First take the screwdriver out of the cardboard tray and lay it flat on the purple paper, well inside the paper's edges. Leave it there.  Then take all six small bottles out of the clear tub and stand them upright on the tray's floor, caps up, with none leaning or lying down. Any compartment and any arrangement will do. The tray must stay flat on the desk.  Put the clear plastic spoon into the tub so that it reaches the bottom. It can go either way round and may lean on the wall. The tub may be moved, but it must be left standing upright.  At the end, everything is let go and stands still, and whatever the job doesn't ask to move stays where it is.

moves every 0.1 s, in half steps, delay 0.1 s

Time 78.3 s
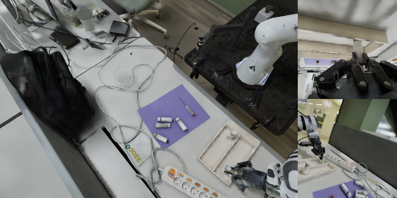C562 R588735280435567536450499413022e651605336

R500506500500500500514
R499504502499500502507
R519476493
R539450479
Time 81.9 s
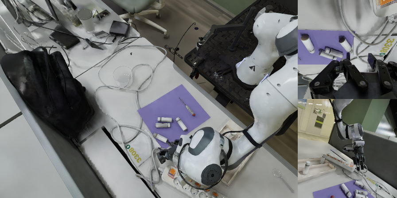C562 R513724306466583544418497442048e614606341

R457506513498508493500e467524501
R463504513498506491500
R472502513500506492500
R476498514502504494500
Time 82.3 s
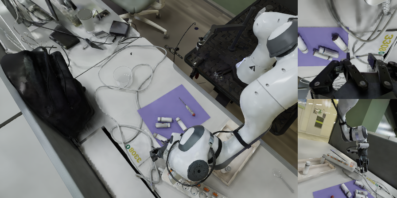C562 R507726307469585542417497445048e609609341

R479496515502504494500
R483496516502504494500
R483496516502506492500
R483496516504506493500
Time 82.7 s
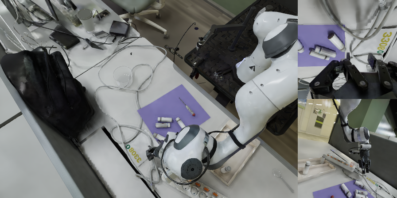C562 R504726307470585542416497446048e607611342

R488496513503504495500
R493496511502502494500
R499496510502502494500
R504496509502502494500
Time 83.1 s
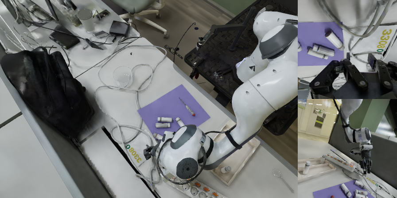C562 R502726308470585543416498446048e606612342

R504494509502502494500
R504496509502502494500
R504496507502502494500
R503496505
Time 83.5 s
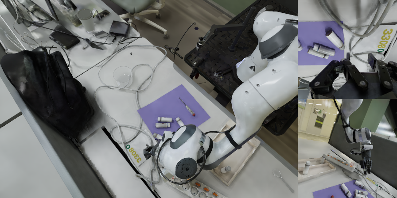C562 R502726309472585544415499447048e606612342

R503496503
R504496501
R504498501
R504498499
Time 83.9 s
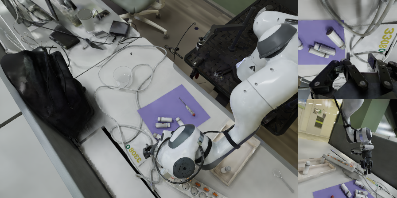C562 R502726309473586544415500447048e605612342

R504496501
R502496501
R501496502
R501496502
R501496502
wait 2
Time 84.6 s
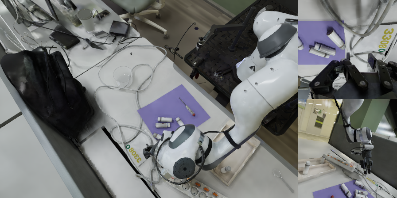C562 R502725309473586544415500447048e605612342

hold
R501502502
R501502502
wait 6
R500500506490494491500
R499500512480488480500
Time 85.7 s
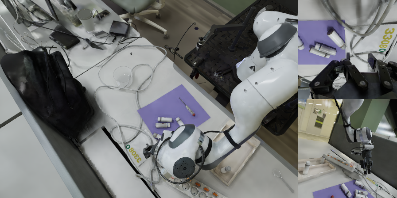C562 R502726309474586544415501447048e604611344

R497500518470484471500
R494498523466482466500
R495496526464480466500
R498498522462480465500
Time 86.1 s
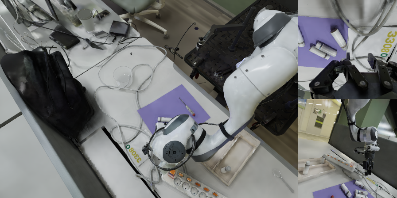C562 R502726313485594530421507439048e599606350

R501500519463480467500
R502504517463480467500
R499506518463480467500
R499508520465480468500
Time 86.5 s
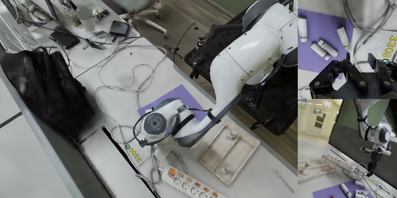C562 R502725316501599511429508430048e592602360

R500508525466480466500
R500506525468480465500
R496504522466480464500
R491506518466482464500
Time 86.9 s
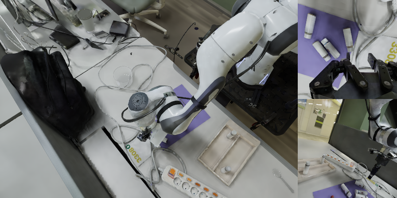C562 R503725321518598495439507421048e585601369

R487512517467484467500e443556535
R484520514473486470500e443566526
R480528511478488475500
R481530507479488476500
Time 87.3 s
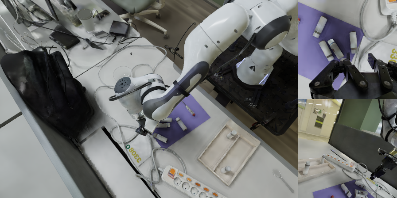C562 R503722324534592483447504415048e579604376

R481530507479488476500
R480528511480488474500
R479528509484494481500
R478530505490498489500
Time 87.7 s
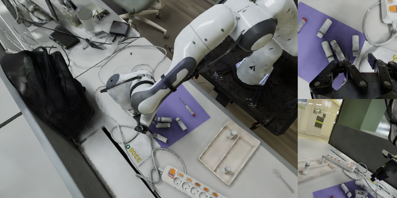C562 R503722326545586477454500411048e574610379

R482530499495502495500
R487526494
R489524495
R490522499
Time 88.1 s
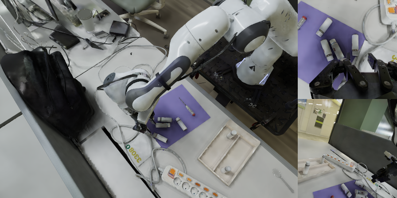C562 R503723326547585475454499411048e572614380

R487522501
R489516503
R491508504
R493500502
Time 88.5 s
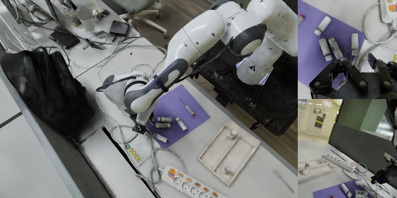C562 R501727326548584474454499411048e571616380

R498494501
R500494500
R502496501
R504498501
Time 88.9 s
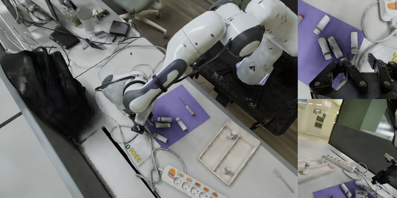C562 R500726326547584474453499412048e571617380

R506498502
R506498502
R506498502
R504498501
R504498501
R504498501
R504498501
R503498503
R503498503
R503498503
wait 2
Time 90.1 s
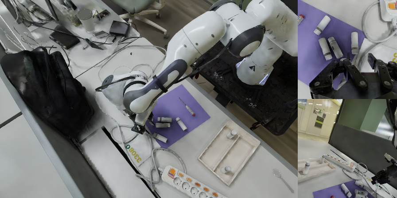C562 R501726326547584475453500412048e571617380

hold
hold
hold
hold
